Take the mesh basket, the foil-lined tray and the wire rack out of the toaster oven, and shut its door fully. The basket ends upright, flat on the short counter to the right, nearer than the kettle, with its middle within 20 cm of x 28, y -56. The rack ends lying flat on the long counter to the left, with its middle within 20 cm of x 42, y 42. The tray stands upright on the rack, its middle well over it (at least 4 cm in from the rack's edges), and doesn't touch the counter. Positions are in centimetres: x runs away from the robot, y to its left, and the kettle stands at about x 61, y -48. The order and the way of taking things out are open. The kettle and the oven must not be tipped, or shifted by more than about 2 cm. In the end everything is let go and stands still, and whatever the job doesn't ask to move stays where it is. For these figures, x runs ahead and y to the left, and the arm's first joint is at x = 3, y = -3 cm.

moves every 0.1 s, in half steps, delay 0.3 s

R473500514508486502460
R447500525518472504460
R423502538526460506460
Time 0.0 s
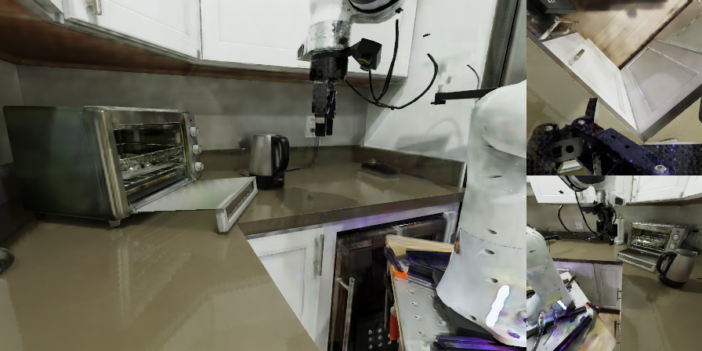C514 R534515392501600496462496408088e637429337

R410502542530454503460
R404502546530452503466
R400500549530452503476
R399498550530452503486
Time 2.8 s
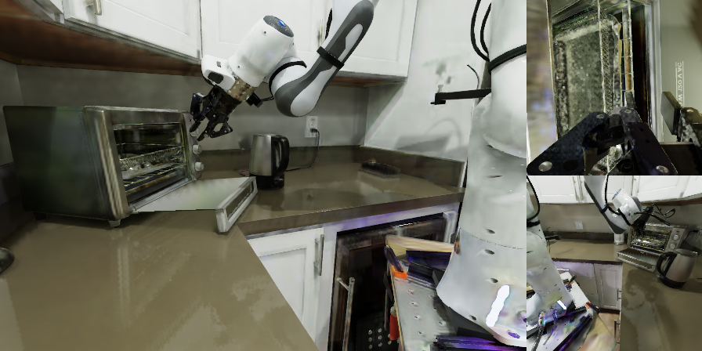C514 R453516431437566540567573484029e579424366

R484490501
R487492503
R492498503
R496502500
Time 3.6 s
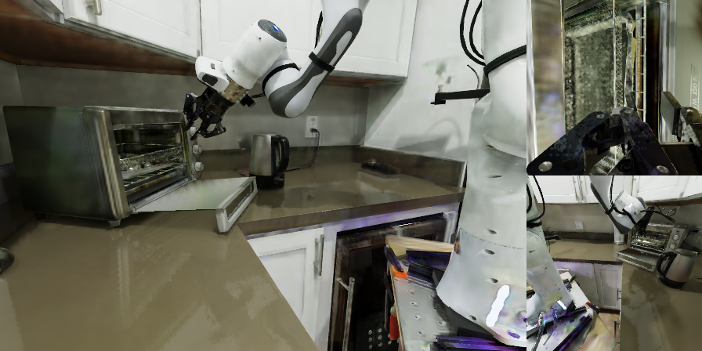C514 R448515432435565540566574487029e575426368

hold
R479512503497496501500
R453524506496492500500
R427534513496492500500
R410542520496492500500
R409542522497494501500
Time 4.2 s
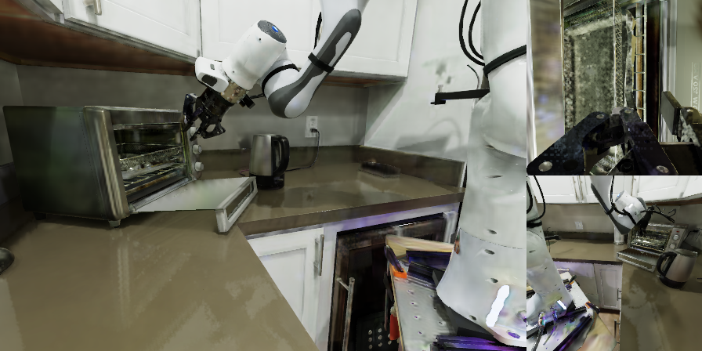C514 R447516432435565539566574487029e574427369

R410544525496494498500
R410544525497494496500
R423544524497496496500
R436546526
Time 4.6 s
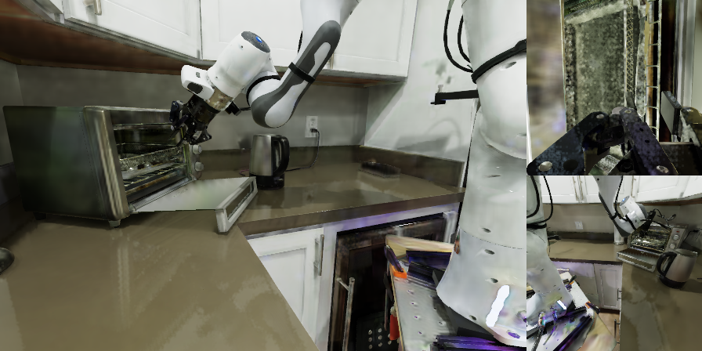C514 R437521432433565535566574487029e567431374

R458540522
R471534517
R484522510503500495500
R492510507504500493500
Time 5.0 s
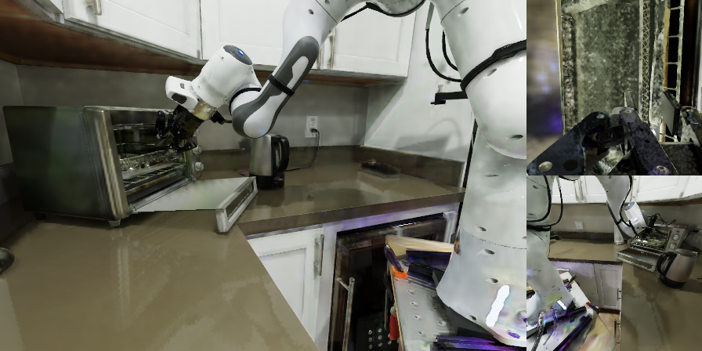C514 R426527434432566532566574487029e560438381

R502504505503500490500
R511502505501502485500
R528500503498502472494
R543500499494500459494
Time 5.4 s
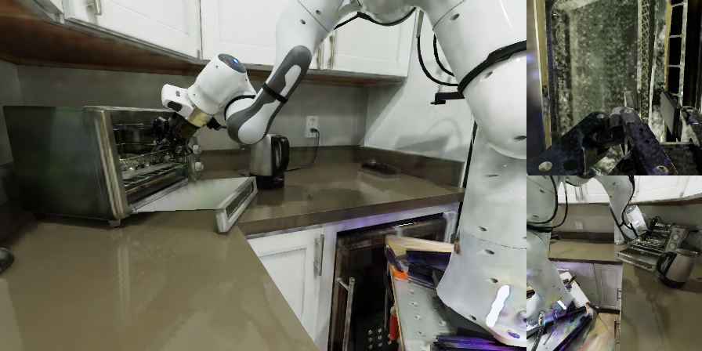C514 R424531435433567532567573487029e557441383

R560498492492498449500
R572500485492496445500
R564500483494496454500
R562502479494496459495
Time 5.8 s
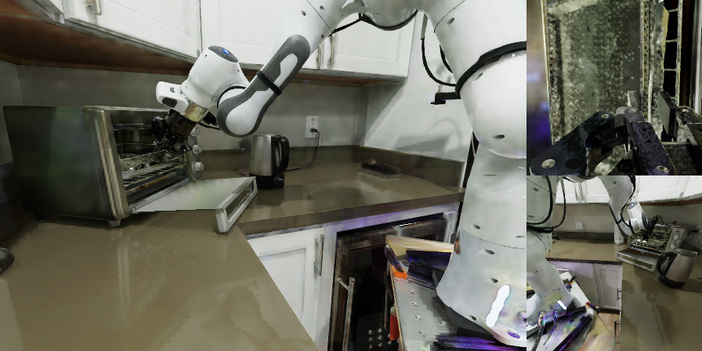C514 R425531436441574532574566485023e560440386

R557502479494496463495
R554502480493494465500
R550502480494494468500
R546500480493494474500
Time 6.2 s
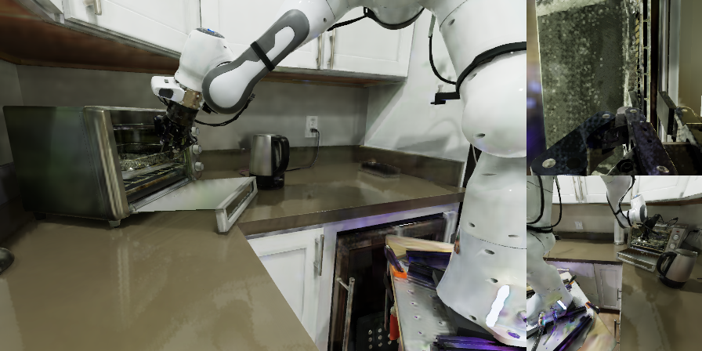C514 R431530436457585530585550482020e564438386

R537502480493494474500
R531504482493494474500
R522508482493494479500
R509512482493494483500
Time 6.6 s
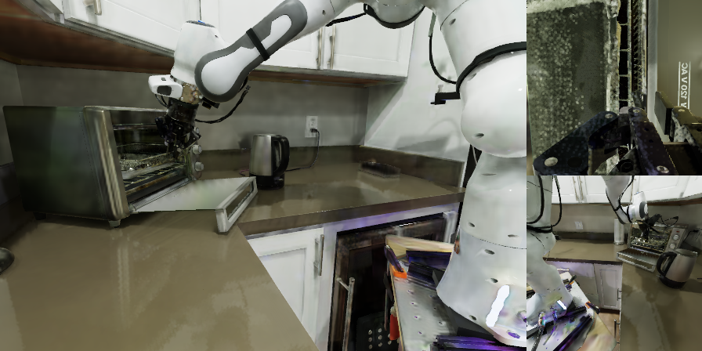C514 R435530436467590529590540482018e564438386

R501516480493494488500
R501516480492494489500
R502512483493494492500
R505508485495494493500
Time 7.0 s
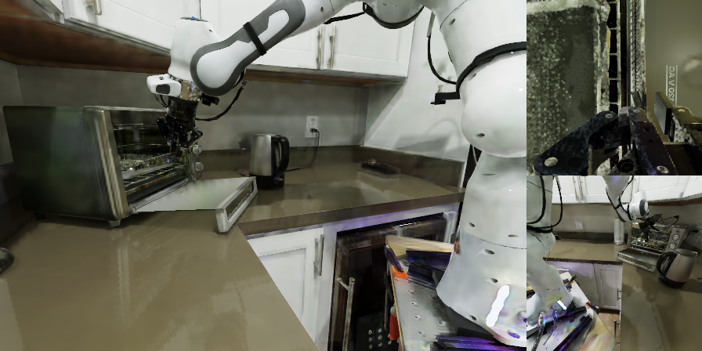C514 R437530436473592529592533481018e564438386

R508504484495494493500
R508504484495494491500
R508504484495494491500
R505502485495494493500
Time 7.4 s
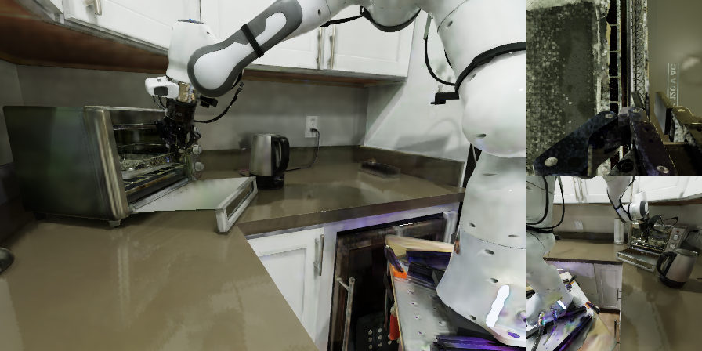C514 R436532436473592528593533481018e563439386

R504502487496496496500
R504502493
R502502496
hold
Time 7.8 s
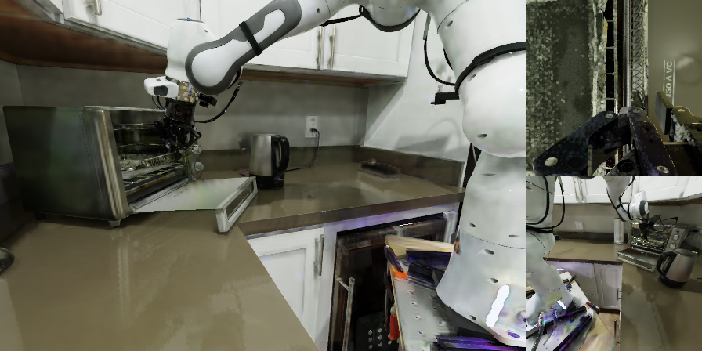C514 R437532434475593526594530482018e562439386

hold
hold
hold
R502500501500500500482
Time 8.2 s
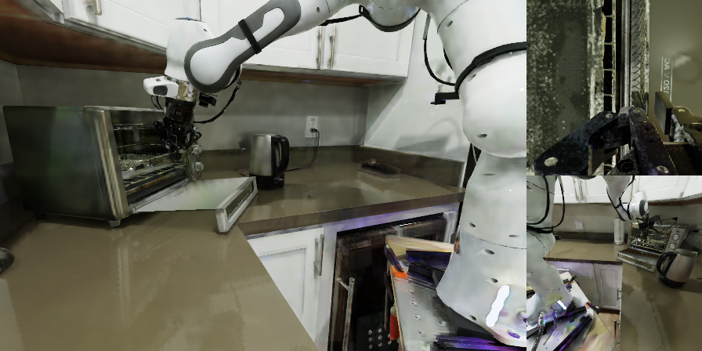C514 R437532434476594525594529483018e562439386

R502500501500500500482
R502500501500500500486
hold
hold
hold
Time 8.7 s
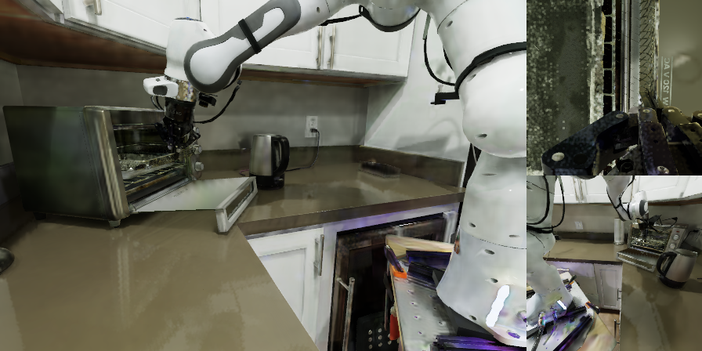C514 R437532433476594525594529483004e562439386

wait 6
R500502500
hold
R525492495501500503496
R549484491
R579482485
R601480481503500504496
R614476476504500504496
